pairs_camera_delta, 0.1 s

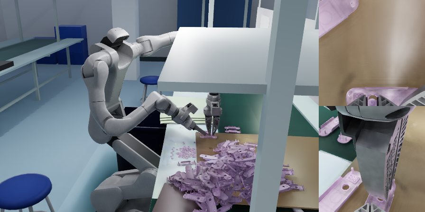R 262 159 1829, 72 51 46, 34 32 -88, 0. L 303 158 1827, 0 94 35, -100 -1 3, 10. Base. Camera 809, 0 -94 -34

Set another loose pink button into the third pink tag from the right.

R: position x=-2 y=+4 z=+5 rotation rx=+0.2 ry=-0.2 rz=+0.2 | L: position x=+0 y=+2 z=+0 rotation rx=+0.0 ry=+0.0 rz=+0.0 grip=-2 | base forward=+0 left=+0 turn_left=+0.0
